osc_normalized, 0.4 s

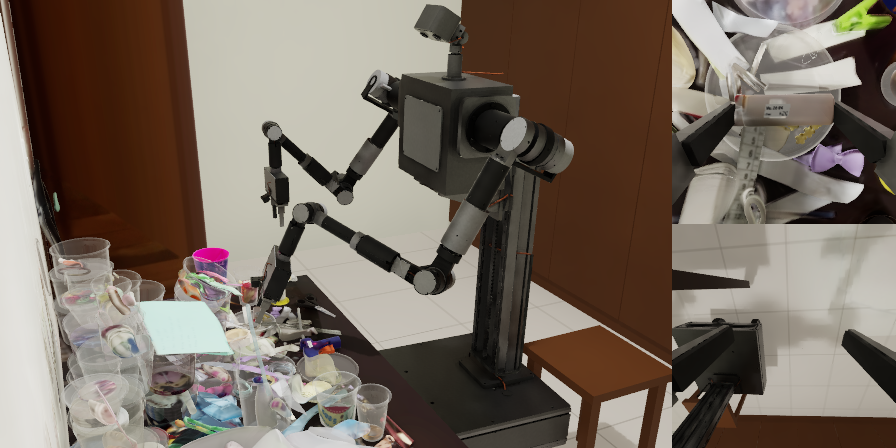R 390 -428 91, -2 0 -100, -2 -100 0, 82. L 590 97 33, 39 -10 -92, -24 -97 0, 70. Camera 956 1674 864, -32 -88 -34, -94 34 0

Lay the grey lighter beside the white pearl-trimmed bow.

[0.000, 0.000, 0.000, 0.000, 0.000, 0.000, -1.00, -0.229, -0.017, 0.340, 0.002, -0.002, 0.001, -0.38]
